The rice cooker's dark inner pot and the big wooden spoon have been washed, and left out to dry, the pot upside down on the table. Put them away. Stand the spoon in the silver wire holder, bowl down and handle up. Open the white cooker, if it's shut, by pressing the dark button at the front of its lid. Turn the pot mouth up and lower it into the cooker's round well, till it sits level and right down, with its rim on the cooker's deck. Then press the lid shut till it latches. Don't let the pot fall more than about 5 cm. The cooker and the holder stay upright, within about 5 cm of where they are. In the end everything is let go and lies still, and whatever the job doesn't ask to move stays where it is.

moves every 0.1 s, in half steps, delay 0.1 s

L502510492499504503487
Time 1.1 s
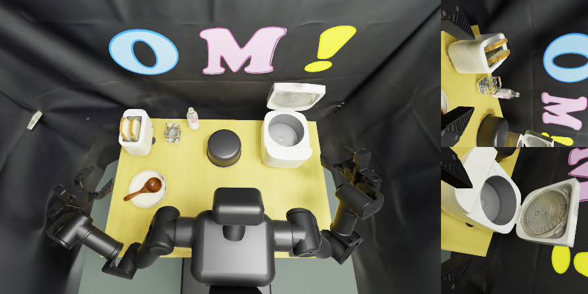C567 R631752355472556578593497536108e623767253 L378758330547527584587498451108e415769237

L502520484496508505487
L501544468491514508476e484470462
L503558455490520514481e479460454
L502584434483526518475
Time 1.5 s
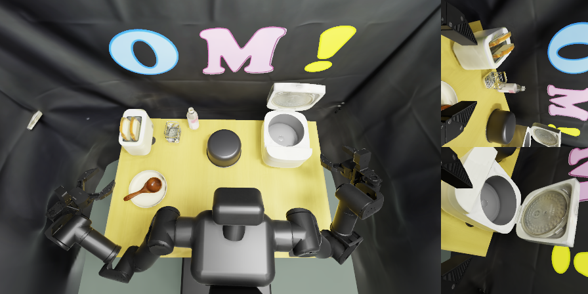C567 R631752355472556578593497536108e623767253 L379765324553534578582502443087e413766233

L505596425481534522482
L504600423481534522482e471452471
L504600423481534522489e463434462
L504590427481528518494
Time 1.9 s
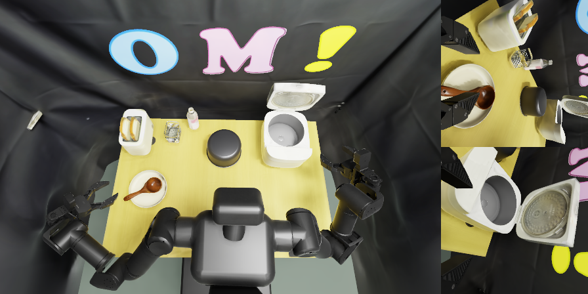C567 R631752355472556578593497536108e623767253 L380784309563552558564508423065e408758228

L505574439483524514500
L502550460489516509500e478464493
L501534473493512507500
L502520482495506503500
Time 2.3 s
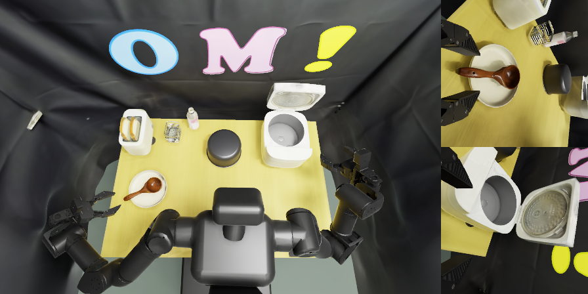C567 R631752355472556578593497536108e623767253 L381795300565561545553506415063e404751226

L500506493
Le497492495
hold
hold
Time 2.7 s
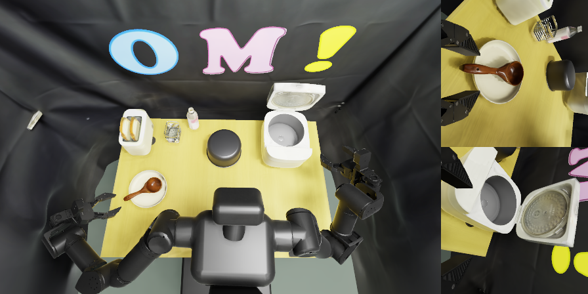C567 R631752355472556578593497536108e623767253 L381796299565562544552506415063e403750225

hold
hold
L506508506498502501494
L511516512497502502494
L521528524498506504489e485478503
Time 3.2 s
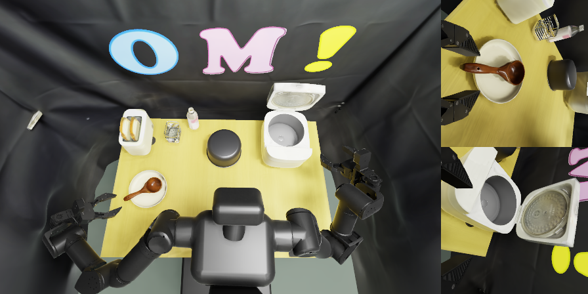C567 R631752355472556578593497536108e623767253 L382797300565563543552505415060e402749226

L529538533496508505492e478472507
L538550528492510506487
L540552528493508504490
L537540526498506501491
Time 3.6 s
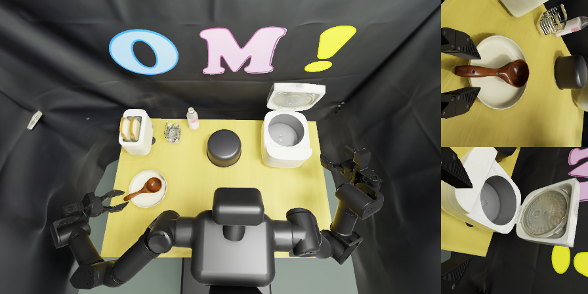C567 R631752355472556578593497536108e623767253 L388807307564567538547505412047e400746227

L530532521500504500495e488488508
L521522513e488480503
L514518500
L507508500497500499460
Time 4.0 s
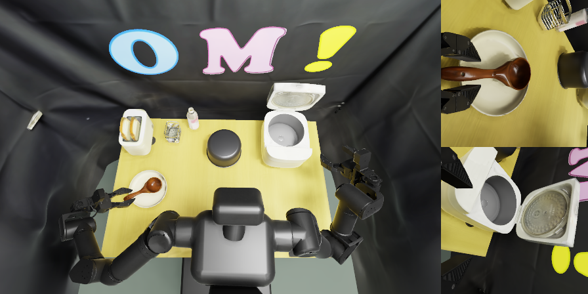C567 R631752355472556578593497536108e623767253 L392812310565567537546505411042e399746229

L503502501500500500460
L500500500500500500468
L500500500500500500476
L500500500500500500476
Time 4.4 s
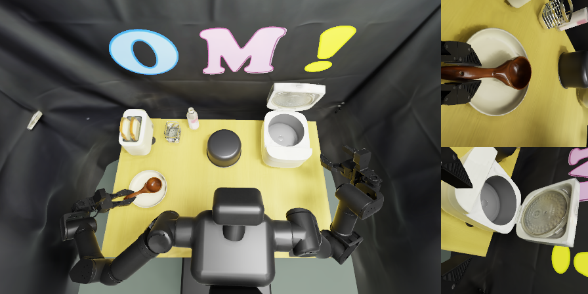C567 R631752355472556578593497536108e623767253 L393812310565567537546505411026e399745228

L500500500500500500476
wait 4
L500490500
L500480500
L504456509501502504490
L506440516502502506490
L513424537504508517490
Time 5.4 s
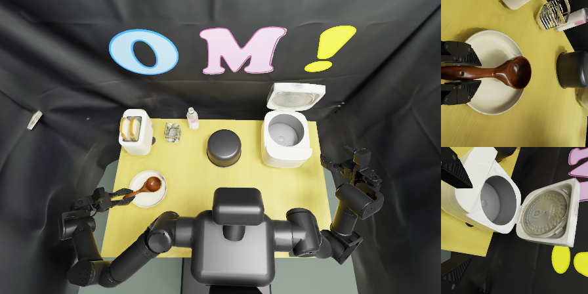C567 R631752355472556578593497536108e623767253 L393804312563568536545505411026e398741227

L517418551505512526490e483450492
L528410575507518536490e475450509
L530414585506520542490
L536412594508524545490
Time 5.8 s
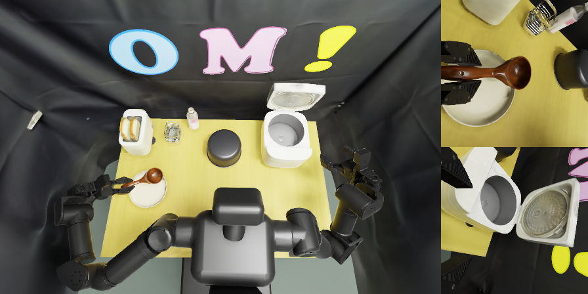C567 R631752355472556578593497536108e623767253 L397788326549580533534517407026e393733229

L534414595508524545490
L537412595510522544490
L537412595510522544490
L539418594507522546490
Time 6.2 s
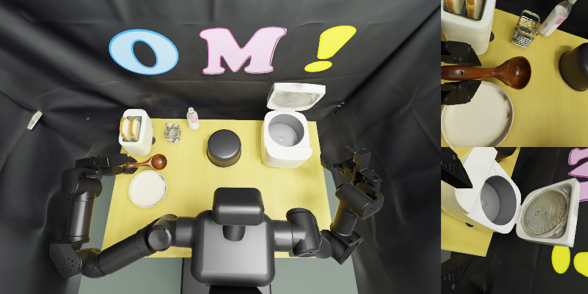C567 R631752355472556578593497536108e623767253 L404772345526591531511530405026e387724244

L541420598505520547490
L554432596502514549490
L562444593500508550490
L577462590495502554490
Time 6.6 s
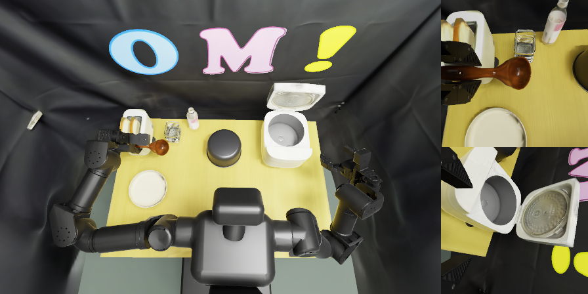C567 R631752355472556578593497536108e623767253 L413758365494595531491530405026e386713272

L583472592493496558490
L591482590490496557490
L586484589490494557490
L572484579490492550490e653388636
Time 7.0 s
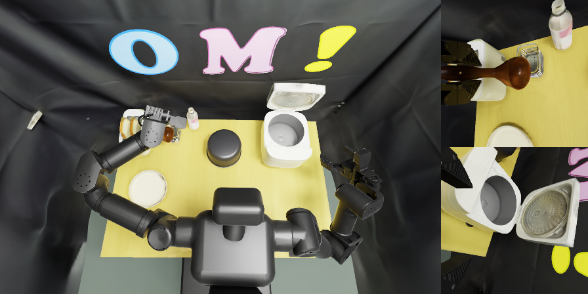C567 R631752355472556578593497536108e623767253 L431754384455586524483518403026e402699306

L549474570493492548490
L528478553499494534490
L519488533500494522490
L507492514499496510490e542480513
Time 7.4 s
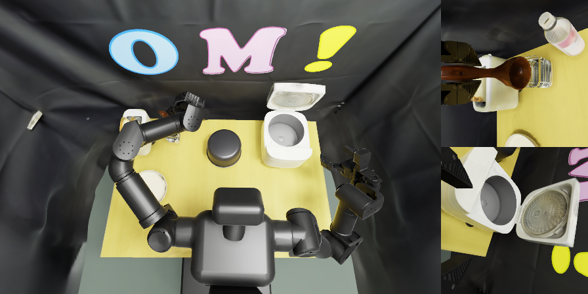C567 R631752355472556578593497536108e623767253 L439751395434573519483510402026e425686324

L502494506e516486502
L497494502
hold
hold
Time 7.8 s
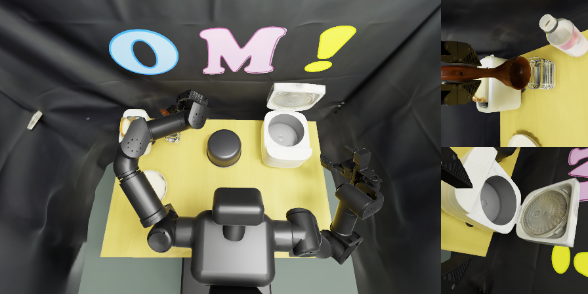C567 R631752355472556578593497536108e623767253 L440750395433572519483510402026e429685325

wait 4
L498506501499498498490
L496514505
L497532509496494501490
L497546509494492502490e538504518
L498558511492492503490e545506521
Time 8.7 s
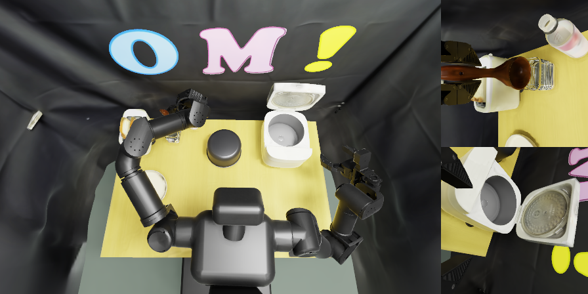C567 R631752355472556578593497536108e623767253 L440756397433573514487507401026e432687327

L494556513495492503490
L495568511494494502490
L497576507492496503490
L499570506492498503490e538530518
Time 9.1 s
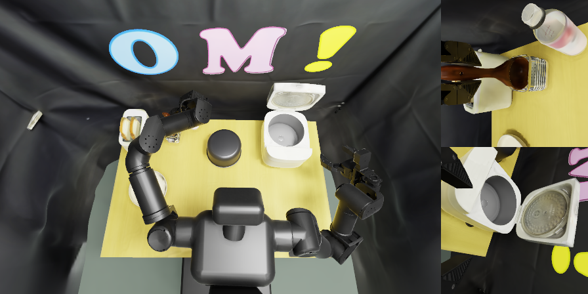C567 R631752355472556578593497536108e623767253 L439768399431572509491504400026e439692331

L497562507494498502490e536524514
L493542507
L494538502
L497528499497500499490
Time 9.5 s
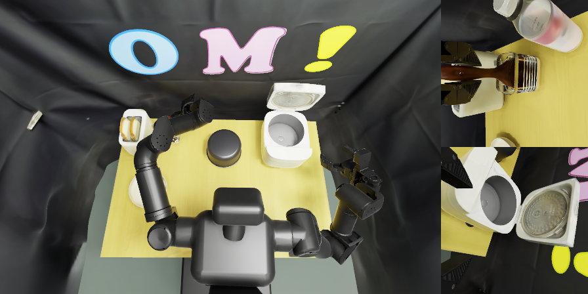C567 R631752355472556578593497536108e623767253 L439778400431572506492501400026e444696334

L497518499
L500510500
L502510499e508500502
L502510496
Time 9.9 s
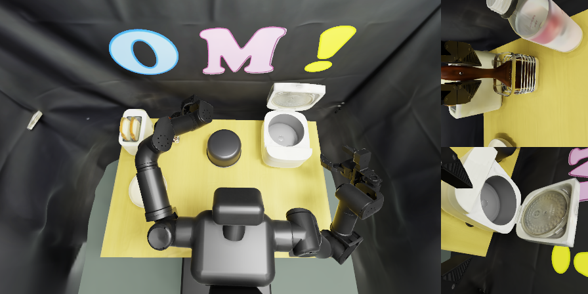C567 R631752355472556578593497536108e623767253 L439779401431572506493501400026e444698334

L499510496
L498510494
L500510493
L500510493
L500510493
L500510493
L500510493
L500510493
L500510493
L500510493
R486500504499494498500 L499506496498500501518
R475500509497490495500 L499502498500500500518
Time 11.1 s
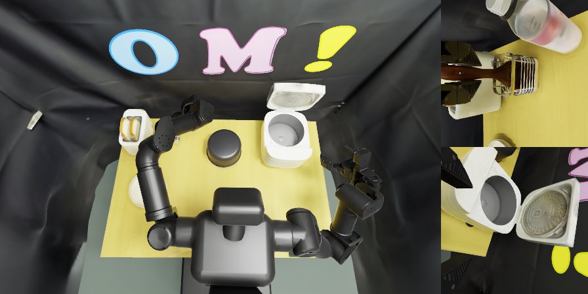C567 R630752355472557577593497537108e624766253 L439779401431572506492501400026e445697334

R447498518493478490500 L500502500500500500536
R427496524491470487500 L500500500500500500527
R404496533488460482500 L506494498499500496518
R388496538487454480500 L512486499498500494507
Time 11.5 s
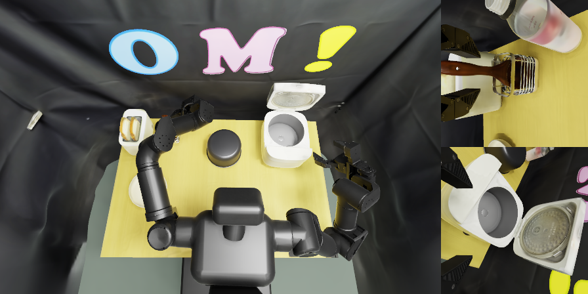C567 R616752360463564567583491555108e631759259 L439779401431572506492501400061e444696334

R382496540486452478500 L525472498498500487500
R383496542486452478500e551410591 L537464494498500479500
R386494542486452478500e539400602 L557460484499500467500
R391492542486452476500 L573466476500498457500e462460479
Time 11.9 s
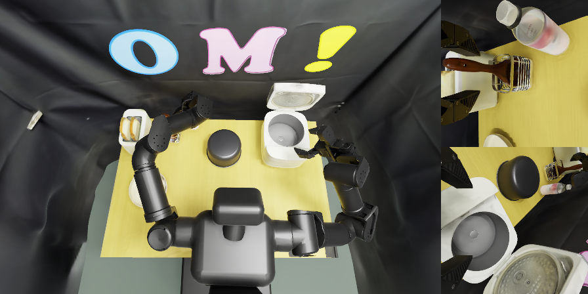C567 R591752368453577544557489581108e639744276 L446773399443582504493501400062e440692331

R392502540487454477492 L588480463502496448505e448474477
R396510538488456479492 L594492454501494444505
R399532529489460481486 L595518444500494435511
R402548527492464484489 L594534442501494430509
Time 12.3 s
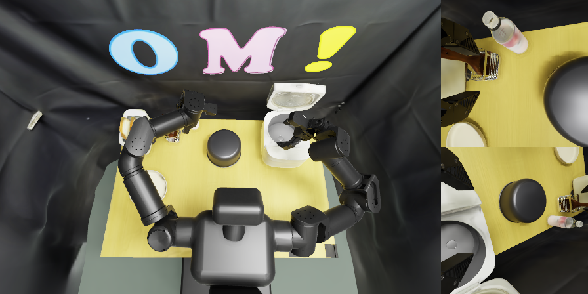C567 R570755375455586522528490595099e637731296 L465772390481598504499504400068e426693326

R407572519491468487486 L583550440499492426513
R413586514491472487490 L578556443498492425509
R416592508489472488488 L562554452497494435506
R417592509491472489492 L549548458498494446500
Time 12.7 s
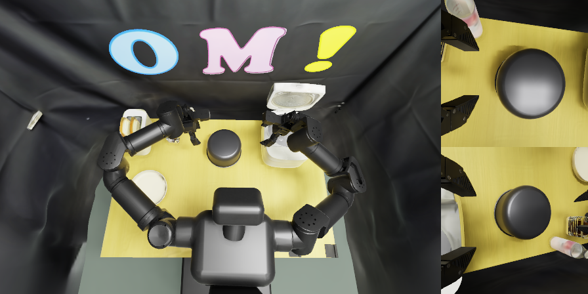C567 R552771378460591507506495600085e626733309 L480782380531595504507502400080e408708317

R429580509492478491495 L533536471499496462500
R440570507492482491500e451504538 L520526479501498476500
R459546503496486493500e466496528 L512512489501500487500
R473530503498490494500 L503504493
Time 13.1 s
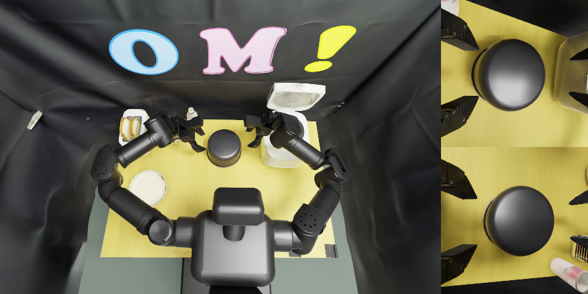C567 R540786380465594497492500600080e617735317 L485788375549587505510500400080e401716310

R488514503
R494504502
hold
hold
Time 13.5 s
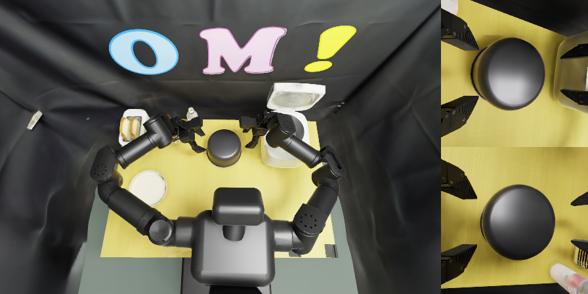C567 R539787380466594497491500600080e615735318 L485787375550587505510501400080e400717309

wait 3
R499510498 L500510500
R497520499 L499520498
R496546498 L496546501
R496564498 L494566502
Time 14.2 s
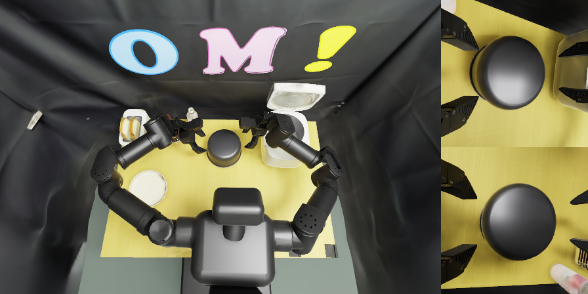C567 R538791381466594498490499600080e614737318 L486791375551586505509501400080e401719309

R496582493 L496584498
R497590495 L499590498
R494582494 L503582498
R491570494 L504572499
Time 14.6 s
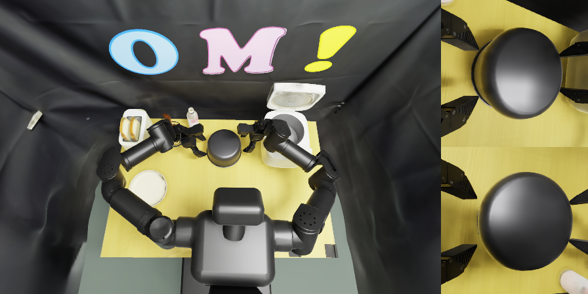C567 R537807380467594497490500600080e613743316 L486807375550586505509501400080e403724311

R485546496 L510548501
R484530494 L513532501
R482514498 L517514503
R482508498 L516506502
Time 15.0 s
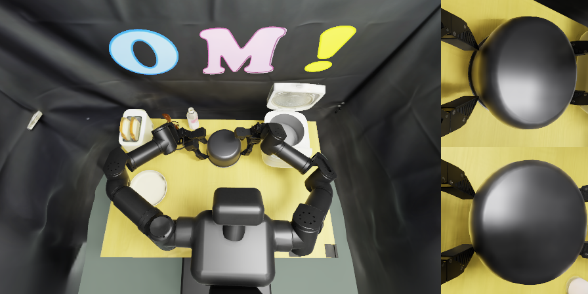C567 R535814380467594497491500600080e610746315 L488814375550587505510500400081e405727312

R481502493 L516502502
R478500493 L517498501
R480498492 L516498499
R480498492 L516496499
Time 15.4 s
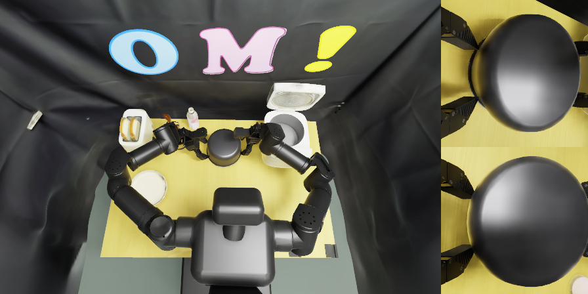C567 R535814381468595498492500600081e609746316 L488815376549587505510500401083e406727313

R480498492 L517496496
R479498490 L517496496
R479496490 L517496496
R479496490 L517494496
R479498490 L517494496
R479498490 L517496496
R479496490 L517496496
R479496490 L517494496
R479498490 L517494496
R479498490 L517496496
R479496490 L517496496
R474490491 L512488497
R470484491 L508482497
R460468491499496506500 L496466498
R452454493501496504500 L490452499
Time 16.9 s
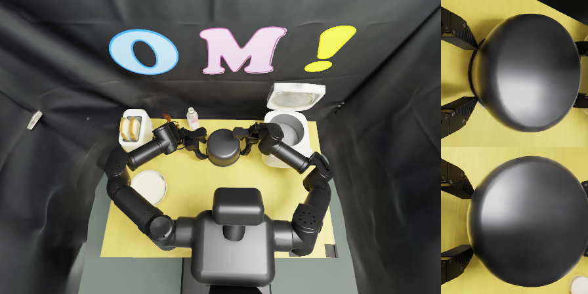C567 R533813380468595497492501600081e609746316 L486813376549587505511500401083e404726311

R450436490505496511500 L488436496507502493500
R450426486511496519500 L490424492513504491500
R459414474517496532500 L502406484523506484500
R468408463523496542500 L512396478532510479500
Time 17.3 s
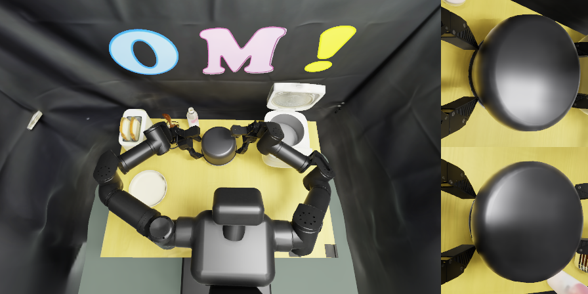C567 R526799379457590504493492599081e612746313 L480801374552585512511507401083e397722303

R474408457530492545500 L519394471537512476500
R480412456534490544500 L524398467541514475500
R486420457539488541500e559532394 L529408468547516476500
R491428458543488536500e553522395 L533418471550518478500
